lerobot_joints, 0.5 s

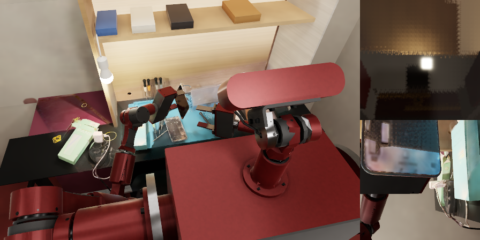R joints 112 -96 -87 -77 72 60 12, 534 -53 166, 54 83 -10, -4 -9 -100, 92. L joints -108 -110 110 -92 -26 56 -41, 644 22 178, 55 -76 -33, 1 -39 92, 76. Camera -185 177 962, 66 -13 -74, -19 -98 0
{"right_j1.pos": 111.5, "right_j2.pos": -96.5, "right_j3.pos": -86.7, "right_j4.pos": -76.5, "right_j5.pos": 71.6, "right_j6.pos": 60.2, "right_j7.pos": 11.7, "right_grip.pos": 100, "left_j1.pos": -108.3, "left_j2.pos": -110.1, "left_j3.pos": 110.3, "left_j4.pos": -92.0, "left_j5.pos": -26.5, "left_j6.pos": 55.7, "left_j7.pos": -40.6, "left_grip.pos": 83}

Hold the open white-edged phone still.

{"right_j1.pos": 112.6, "right_j2.pos": -95.4, "right_j3.pos": -93.6, "right_j4.pos": -89.7, "right_j5.pos": 44.7, "right_j6.pos": 65.0, "right_j7.pos": 26.4, "right_grip.pos": 100, "left_j1.pos": -112.1, "left_j2.pos": -111.3, "left_j3.pos": 115.8, "left_j4.pos": -91.0, "left_j5.pos": -8.7, "left_j6.pos": 66.9, "left_j7.pos": -46.9, "left_grip.pos": 67}
